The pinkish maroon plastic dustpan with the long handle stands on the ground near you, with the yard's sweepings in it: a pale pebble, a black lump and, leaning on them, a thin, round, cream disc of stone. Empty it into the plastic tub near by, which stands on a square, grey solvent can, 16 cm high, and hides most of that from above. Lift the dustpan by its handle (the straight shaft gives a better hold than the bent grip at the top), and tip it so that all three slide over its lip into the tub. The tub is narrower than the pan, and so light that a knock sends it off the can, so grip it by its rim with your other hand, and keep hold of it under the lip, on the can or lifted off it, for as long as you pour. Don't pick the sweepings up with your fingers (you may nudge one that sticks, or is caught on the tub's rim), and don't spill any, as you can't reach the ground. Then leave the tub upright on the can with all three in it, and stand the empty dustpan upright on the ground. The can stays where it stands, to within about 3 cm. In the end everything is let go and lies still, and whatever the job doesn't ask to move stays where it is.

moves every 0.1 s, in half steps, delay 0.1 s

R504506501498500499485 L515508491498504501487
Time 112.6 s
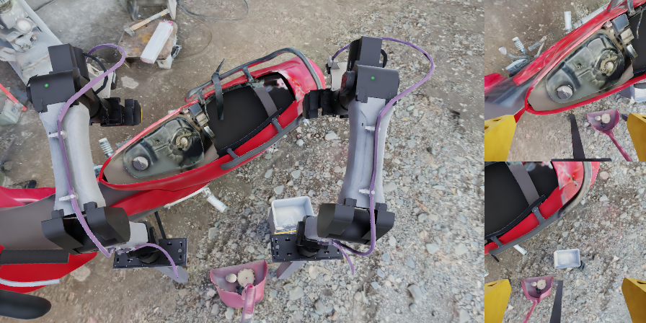C562 R560653364497587549600499507093 L425654360501590544600498502093

R508512500496500501485 L531516483498508501487
R518532501489500501492 L573540459495520505493
R531552502483500502500 L605550436496530509500
R538572506478498505500 L621554418501538513500
R539578510478496507500 L617554417504542516500
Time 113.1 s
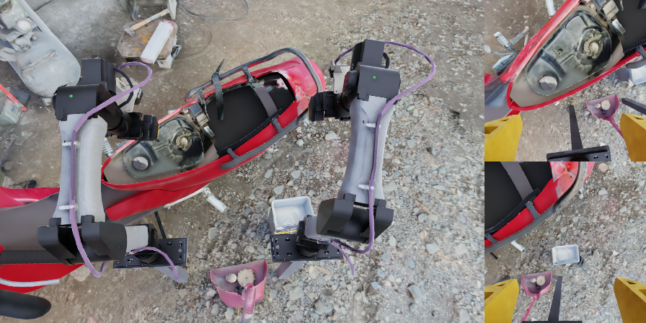C562 R564658363498590543600500505079 L439663353507593537599499485082

R537582516480494507500 L603554421508544517500
R538582520482492508500 L597550430512546516500
R536586522481490510500 L590538439517548513500
R536586522483490510500 L586528446520548511500
R534588519483490510500 L585514450523548508500
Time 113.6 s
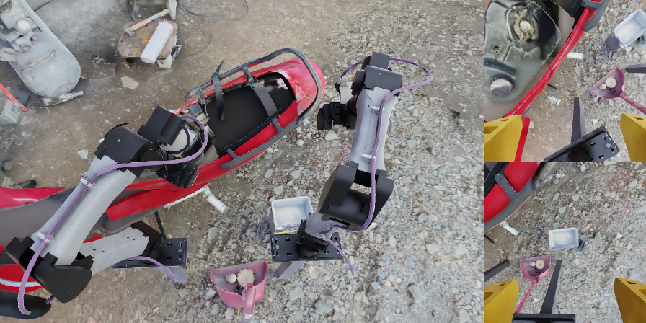C562 R573675365495596526600504504079 L465675334513593534582509444082

R532590519485492511500 L585508450523548506500
R530592518485492511500 L589498444522550502500
R528594518485492511500 L589494443523550500500
R527596515484492512500 L596490434520550501500
R526598513486492513500 L600490427520550503500
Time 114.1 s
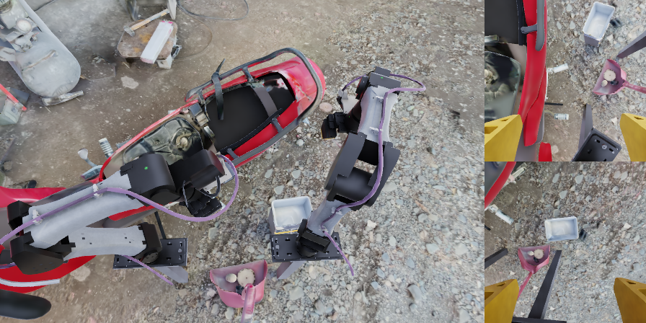C562 R580693368490599513599509506079 L485677319525590534549519415082

R524602510486492513500 L605484414522552502500
R522606510484492512500 L611470405521552497500
R518606509484492512500 L610466394522552493500
R517608506484492512500 L608472385522550495500
R514606502486492513500 L598488377523548500500
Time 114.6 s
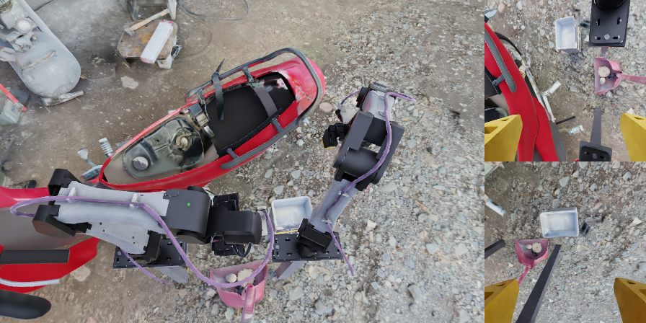C562 R586714371484599502599515507079 L505678295533589530506529405082

R515604498486492513500 L591496371524546502500
R511604497486494513500 L582510368526544503500
R509604496485494511500 L575520369528544503500
R509600498487494511500 L567538371530544506500
R510596501487494509500 L560550371531544508500
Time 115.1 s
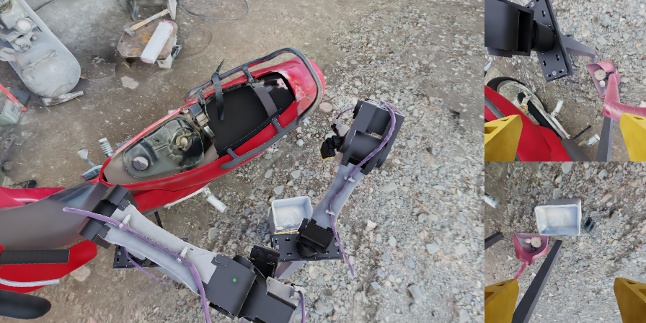C562 R589735371479597491597522509079 L521684265537588529470540413082

R514592504490494508500 L551568377534542511500
R514592504490494506500 L543580381536542511500
R513592499490494506500 L533598395538540514500
R509594496488494505500 L526610406542540515500
R508594494488494505500 L518622422543538517500
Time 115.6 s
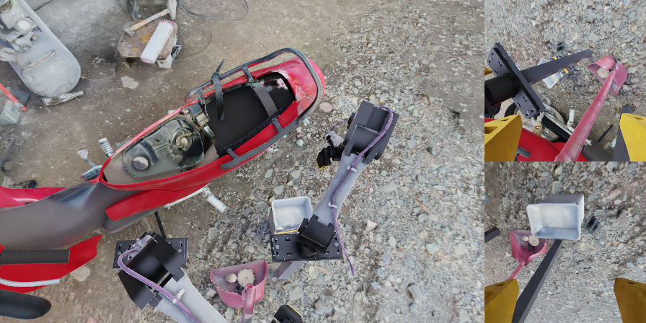C562 R590755372475596485596527510079 L529704238535587535442549435082

R506594491488494505500 L513632435545538518500
R505592487488494505500 L501640455546538520500
R502590484488494505500 L496646468548538523500
R501590482488494505500 L489648487547536525500
R497590481486494505500 L484650498547536525500
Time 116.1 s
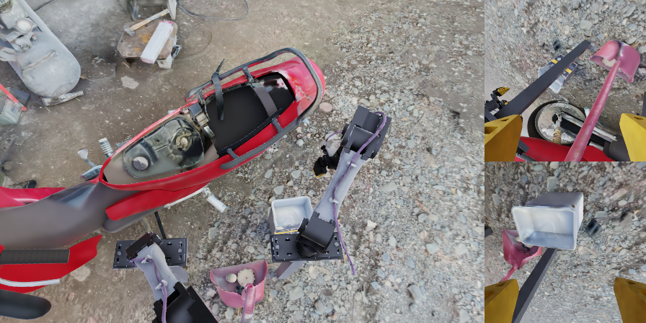C562 R591773372474594480595529511079 L529736225531582548422551464082

R495588478486494505500 L475650518549538527500
R492586475486494505500 L470648529550538530500
R489584472486494507500 L464644544552538532500
R487584470486494507500 L459642554552538532500
R484586465484494504500 L451634570551540534500
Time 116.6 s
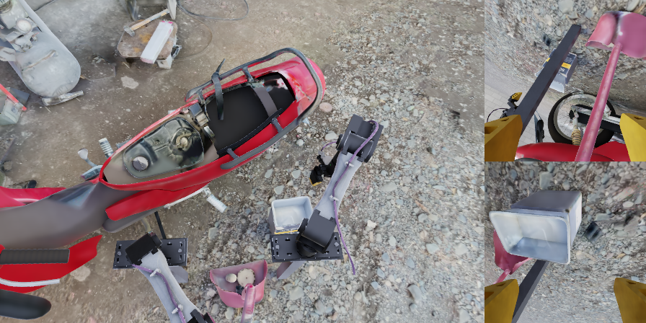C562 R591789371473593476595530512079 L523767227527574561409541491082

R481584462484492504500 L447630577553540536500
R479578460484492504500 L446612579548538537500
R479572460484492504500 L448600580547538535500
R479560462486492505500 L452574574541534533500
R477554463486492505500 L458560566538532530500
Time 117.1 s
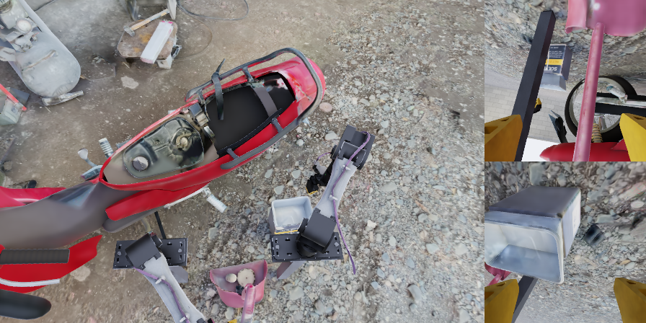C562 R590807367474592472594531512079 L511798242525562574403516519082

R478542465486492505500 L465544555533528525500
R478536465486492505500 L471534548531526523500
R479526468486494505500 L477518540527520517500
R479518468488494505500 L484506531523518514500
R481512470488494505500 L490496522520514511500
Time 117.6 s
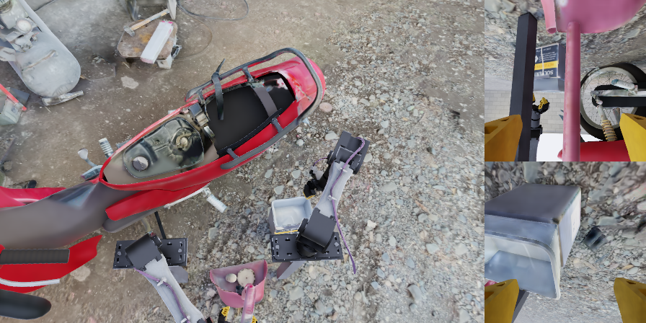C562 R589814365474592470594531513079 L505808250527557578405502531082

R483506471488494505500 L491490518518512509500
R483506471488494507500 L489490520518510509500
R481506470488494507500 L488490522519508507500
R481506470488496507500 L488490522519508507500
R479502468486496507500 L488490522519508507500
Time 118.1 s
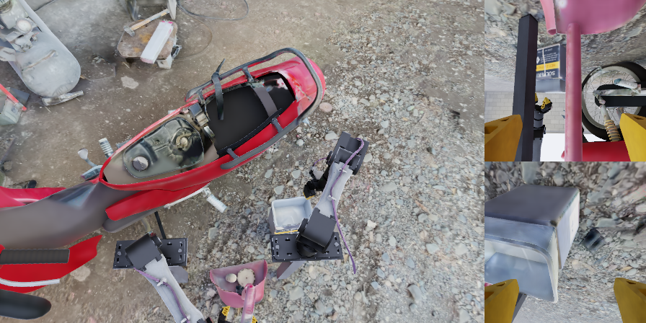C562 R589815366475592471594530514079 L505809250528557577406501533082

R484496473488498505500 L486488523518506509500
R490494481491498504500 L489484520516504508500
R496492491495500503500 L492484514513502507500
R498494493 L496486509509500506500
R501496498 L496490507505500503500
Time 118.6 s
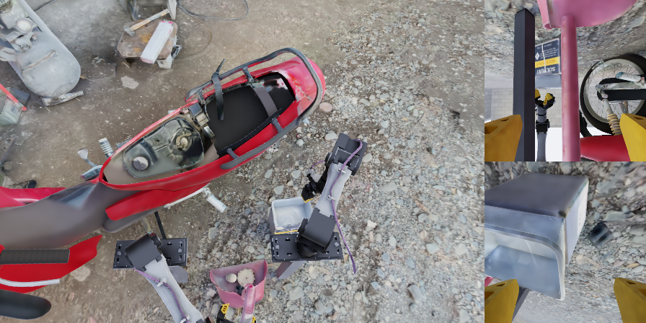C562 R586816362473590465593533514079 L504809253530552580407497536082

L497496503
L497498503
hold
hold
hold
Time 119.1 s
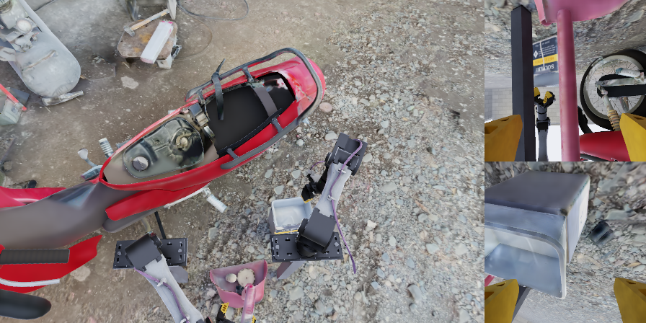C562 R586816362473590465593534514079 L503808253529551581407495537082

R499506504502502499500 L517502505495502497500
R496512509505502497500 L535504507492506492500
R486528496505504497500 L546510520490506491500
R479542484502504499500 L562516522487502486500
R475554477 L562524531487500486500
R475560471502506499500 L555532537489500487500
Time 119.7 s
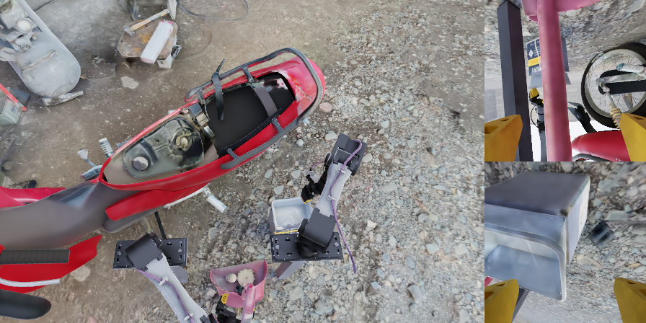C562 R585817360473590465593534514079 L504810262529549582408491538082

R479554478504506499500 L538534537492500492500
R487544488505506497500 L526534536493500494500
R496528499505504497500 L517526521493500494500
R501516504505504497500 L511520513493498496500
R503512511505504495500 L510514503493498496500
